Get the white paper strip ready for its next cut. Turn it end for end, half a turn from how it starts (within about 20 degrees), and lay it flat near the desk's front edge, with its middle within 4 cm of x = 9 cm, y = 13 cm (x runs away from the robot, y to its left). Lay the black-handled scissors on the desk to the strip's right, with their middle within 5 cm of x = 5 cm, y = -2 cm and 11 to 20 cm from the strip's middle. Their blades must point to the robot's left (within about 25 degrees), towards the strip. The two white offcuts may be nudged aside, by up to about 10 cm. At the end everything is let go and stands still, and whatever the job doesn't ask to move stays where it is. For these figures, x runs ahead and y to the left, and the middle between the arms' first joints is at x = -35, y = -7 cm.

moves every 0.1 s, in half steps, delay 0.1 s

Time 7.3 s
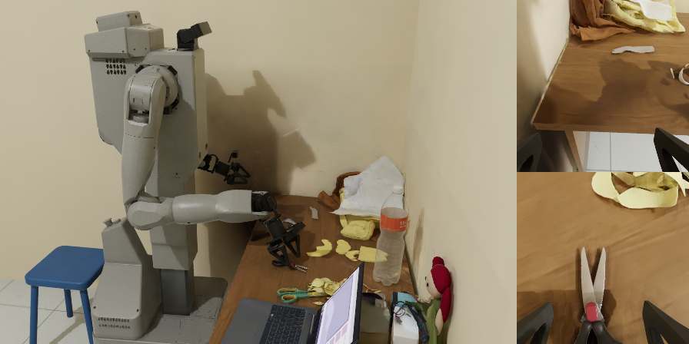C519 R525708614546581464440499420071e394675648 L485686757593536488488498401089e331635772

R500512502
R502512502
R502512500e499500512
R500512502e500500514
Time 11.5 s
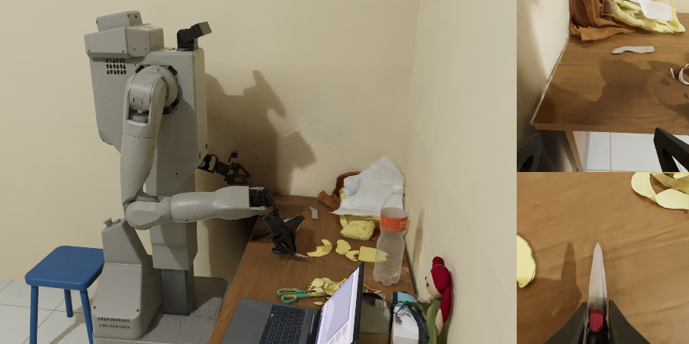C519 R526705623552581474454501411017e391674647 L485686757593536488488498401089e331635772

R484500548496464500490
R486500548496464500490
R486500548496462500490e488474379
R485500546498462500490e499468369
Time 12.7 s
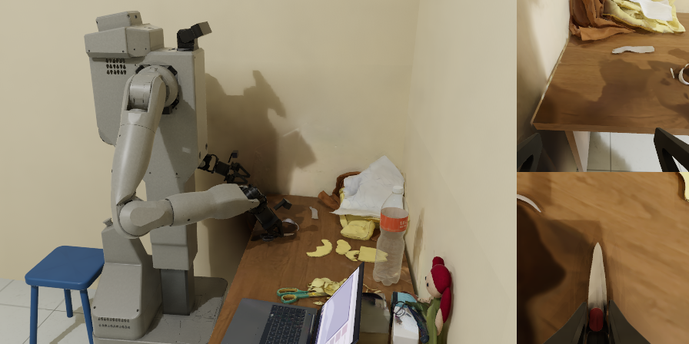C519 R516707663552582523538502408017e397657593 L485686757593536488488498401089e331635772

R503490540498464496490e566458444
R502492548498464496490e571458449
R500494550498462496490
R505492544498462496490
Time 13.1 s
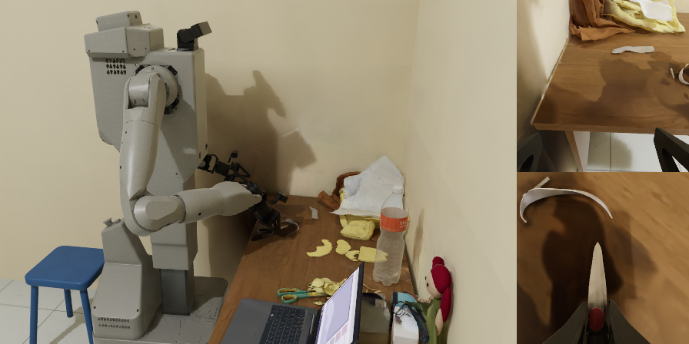C519 R513707676544582537562502421017e408650584 L485686757593536488488498401089e331635772

R507490545500464496490
R506492548500464496490e574468481
R504494550498464496490e577468485
R502492552498460496490e580470493
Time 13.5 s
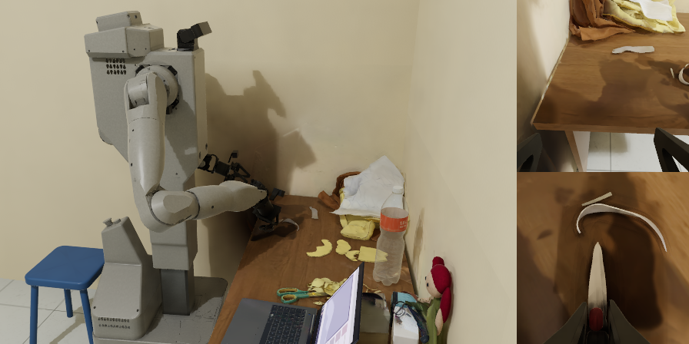C519 R511707686534582547579502439017e421646582 L485686757593536488488498401089e331635772

R507490556499458494490e581474501
R509488559502458496490
R507490562500460496490
R508488564502464496490
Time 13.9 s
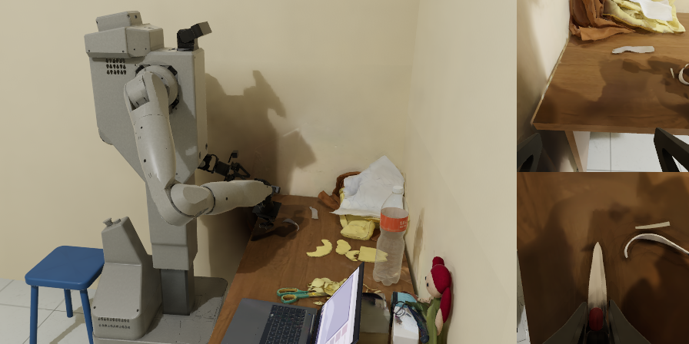C519 R509707695521582553592501462017e432642582 L485686757593536488488498401089e331635772

R505490556502468496490
R506494538502478496490
R509510521502488498490
R505522511500492498490
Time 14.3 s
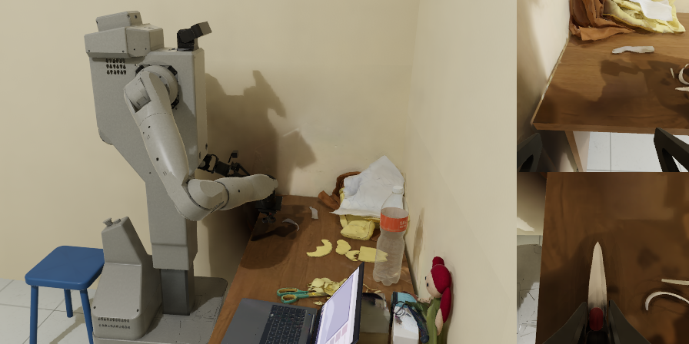C519 R509706705511581557598500481017e443640586 L485686757593536488488498401089e331635772

R499528508498494500490
R493522511500494500490
R497516510
R499514508502496500490
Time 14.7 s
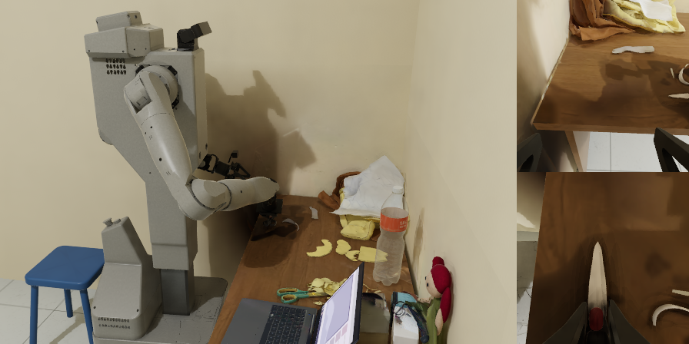C519 R509711707509582557599500485017e445641588 L485686757593536488488498401089e331635772

R501514506e513496505
R499516508500496500490e515496506
R503510508500496498490
R504506504500498498532
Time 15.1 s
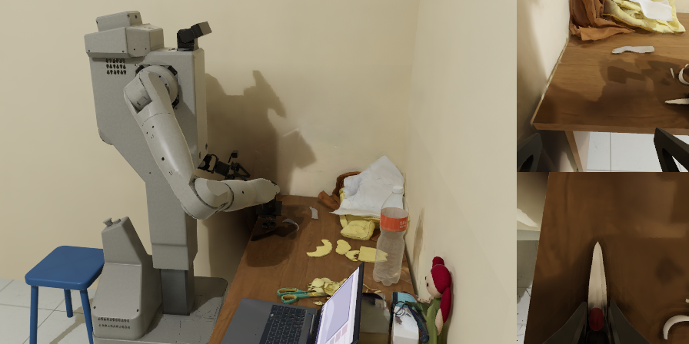C519 R509713708507581558599500487017e447641589 L485686757593536488488498401089e331635772

R502504500500498500532
R498504498500498500527
R498504498500500500507
R496504500
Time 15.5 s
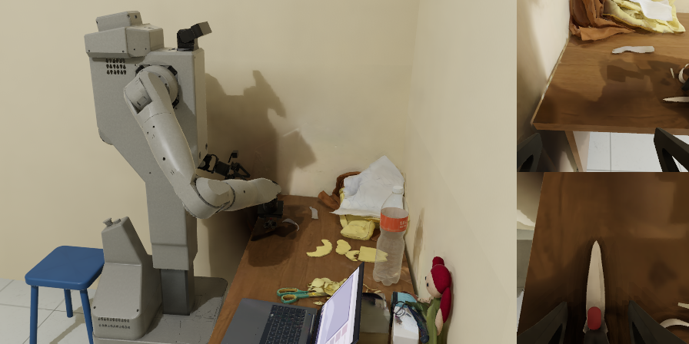C519 R509713708507581558599500488048e448640589 L485686757593536488488498401089e331635772

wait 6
R510480503496496500500
R523458505490490501500
R550454510480490502500
R581450519475494497500
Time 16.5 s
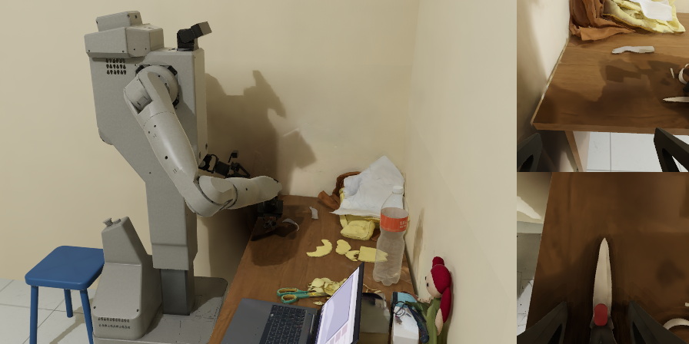C519 R510710708501586552600503493048e454638592 L485686757593536488488498401089e331635772

R573460520479496496500
R567474518478496499500
R568490516472498501500
R562494511478500499500
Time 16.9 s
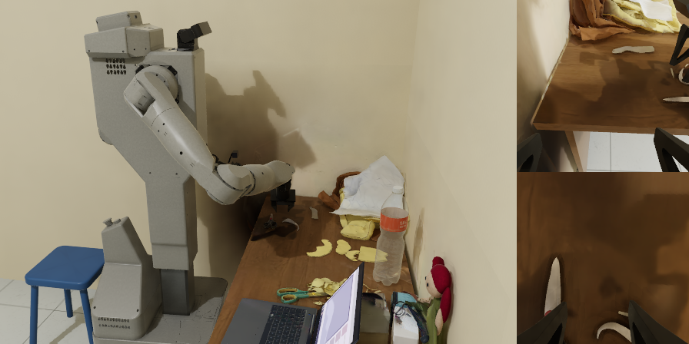C519 R522706711500592538600501495048e467633599 L485686757593536488488498401089e331635772

R567482522479498496500
R571484522474496499500
R566490512475500497500
R567482524477498497505
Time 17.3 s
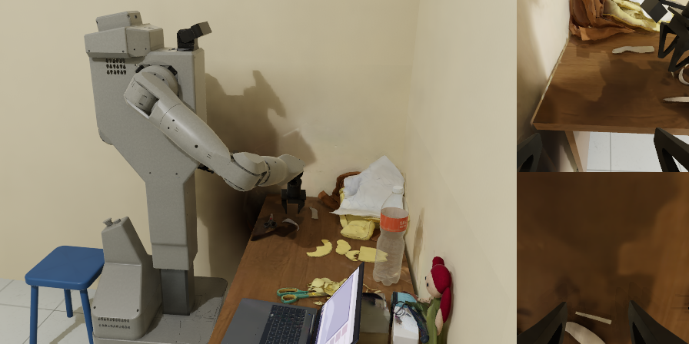C519 R533707712500598521600501496048e479627611 L485686757593536488488498401089e331635772

R569490522472498499505
R559498509478500499500
R555486522482498498500
R547492521480498500500
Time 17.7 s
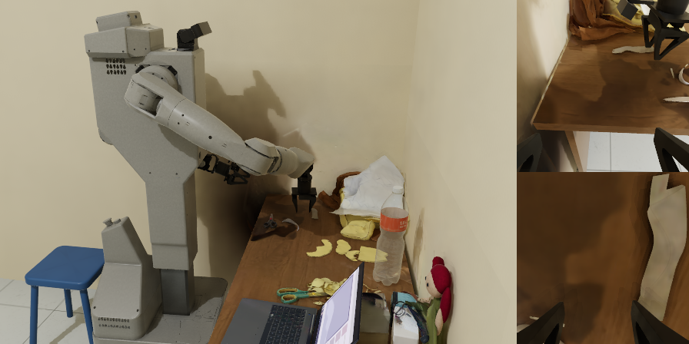C519 R544707716498600505600502498053e490620627 L485686757593536488488498401089e331635772

R557500509477500497500e521492574
R534490516488500497500e506508548
R520498516492500499500
R511508509488500501500
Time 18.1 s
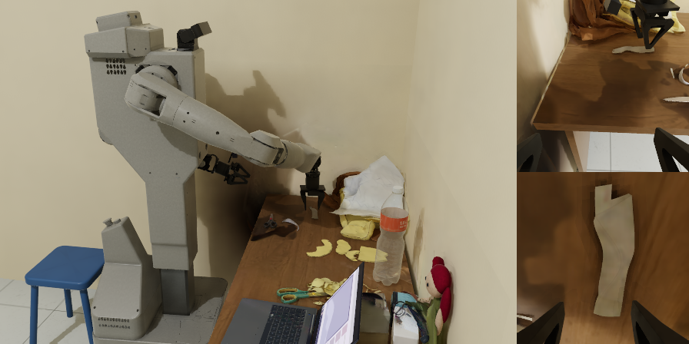C519 R552706717500600494600500499053e493618637 L485686757593536488488498401089e331635772

R525504503488500499500
R527492507492500499500e498512534
R524486513494500499500e494516533
R515500510494502499500
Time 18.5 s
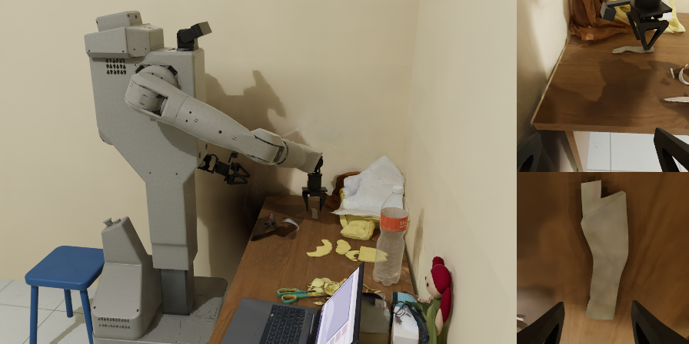C519 R558706717501599486600498499053e494618644 L485686757593536488488498401089e331635772

R504512504492500503500
R511502507494500501500
R511494507e494512519
R509490505e493512509
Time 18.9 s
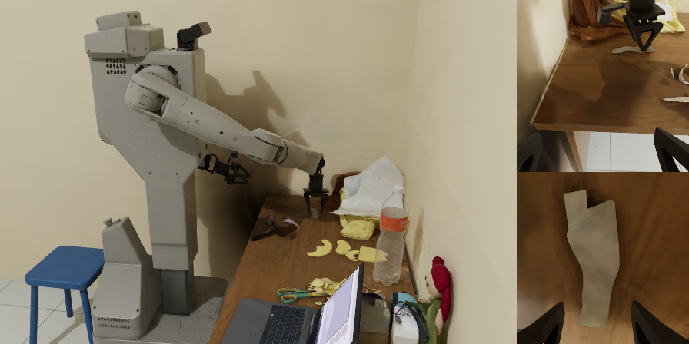C519 R558709718500598481600500499053e493620648 L485686757593536488488498401089e331635772

R502496504
R494504499
hold
R504496500
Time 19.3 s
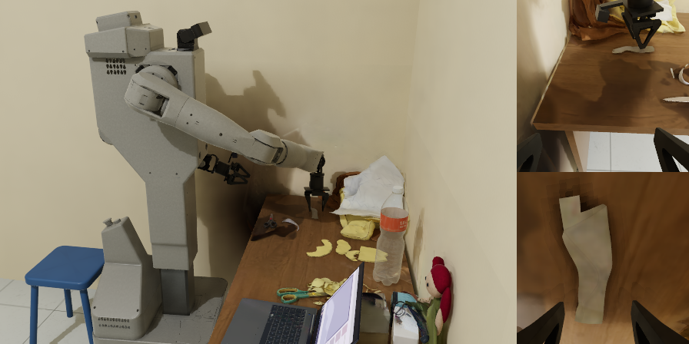C519 R558709718500598481600500499053e493621649 L485686757593536488488498401089e331635772

R504496500
hold
hold
hold
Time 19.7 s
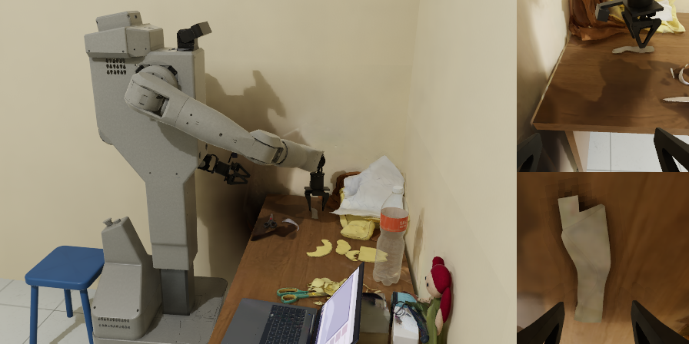C519 R558708718500598481600500499053e493621650 L485686757593536488488498401089e331635772

R497502508
R494506519
R492514521
R491518523e481530526
R494524515e477536523
R491534505
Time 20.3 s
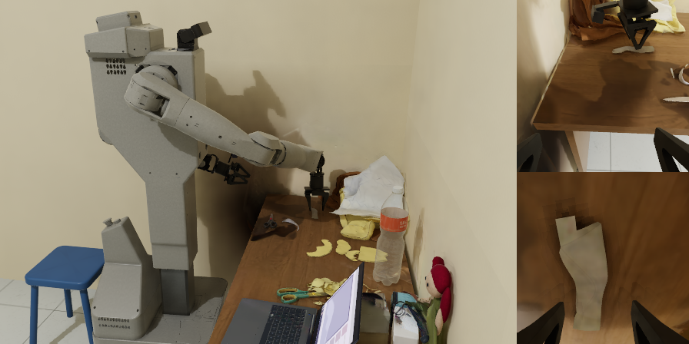C519 R558710721501598481600499499053e491623653 L485686757593536488488498401089e331635772

R488532499
R496520502
R500510504500498500460
R502506504500498498460e491512507
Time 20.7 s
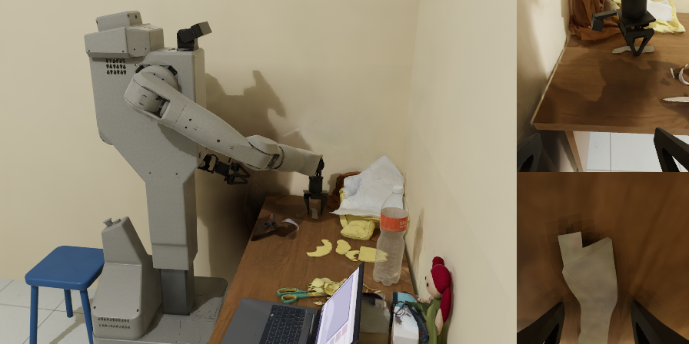C519 R558714721500598481600500498038e489627655 L485686757593536488488498401089e331635772

R496508502500498500461e490514503
R490510501500498500472
R490508501500500502473
R492508501500500502474
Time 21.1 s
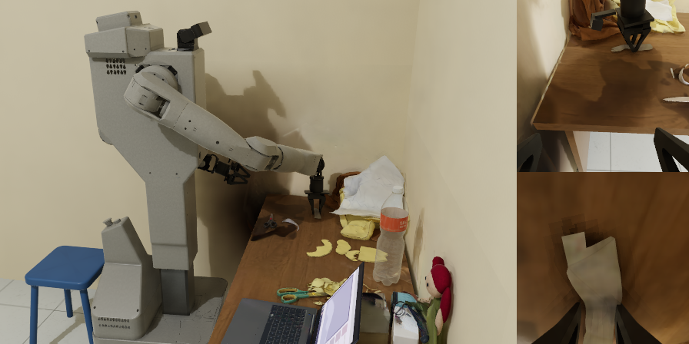C519 R558714721501598481600499499027e488628655 L485686757593536488488498401089e331635772

R492506503500500502474
R492494501
R494480501
R496466500500494502490
R508452497500488498490
R517462494500492496490e506492483
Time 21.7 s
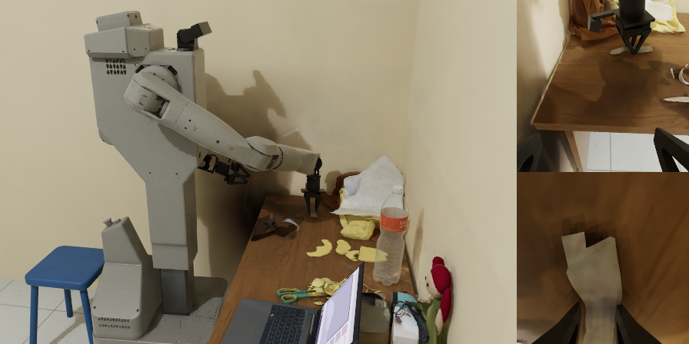C519 R554712723498598481600502502027e489627654 L485686757593536488488498401089e331635772

R519476494e499500494
R508494499
R498504498
hold
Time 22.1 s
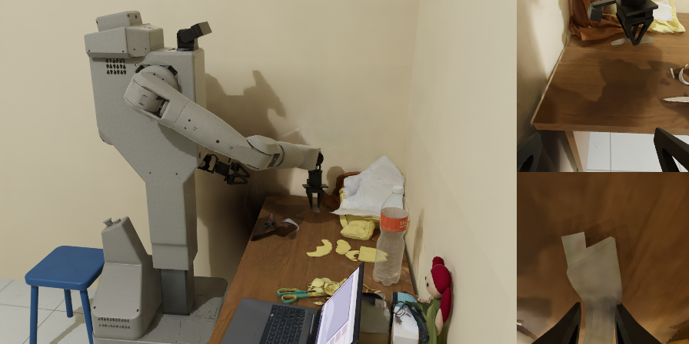C519 R556708723501598481600500505027e490626652 L485686757593536488488498401089e331635772

R508494499
R506494499
R506494499
R504496500
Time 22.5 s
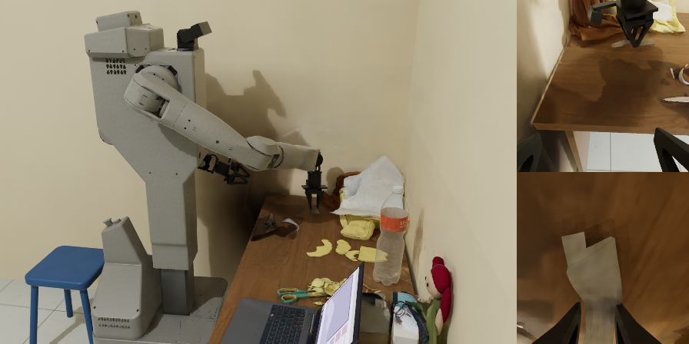C519 R556708723500598481600501505027e489627653 L485686757593536488488498401089e331635772

hold
hold
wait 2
R496500502500490500490
R493498505500480500490
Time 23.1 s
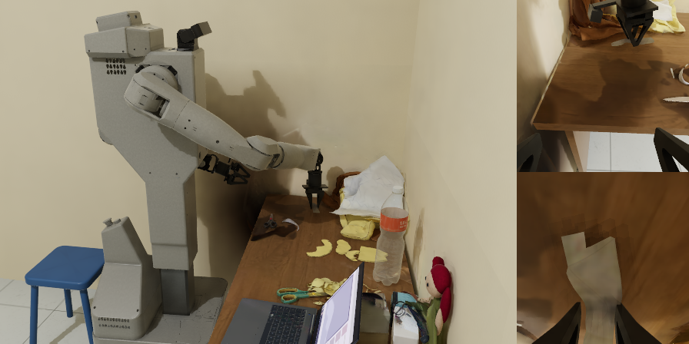C519 R556708723501598481600501506027e489626652 L485686757593536488488498401089e331635772

R489498505500468500490
R485498510500462500490
R483498510500460498490e494510483
R483496510500460498490e492512483
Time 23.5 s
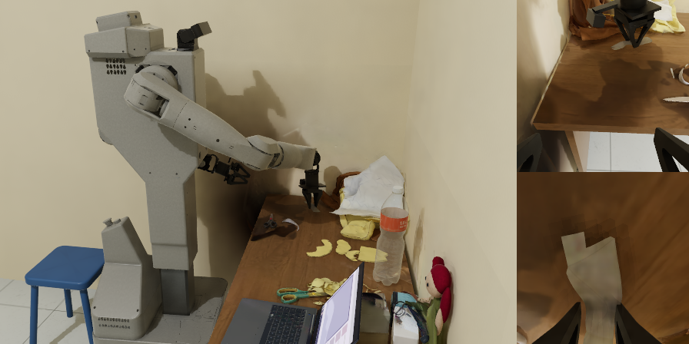C519 R555707724507598481595500532027e490626649 L485686757593536488488498401089e331635772

R479502511502460502490
R475506509500460502490
R481502508500460500490
R483500510500460500490
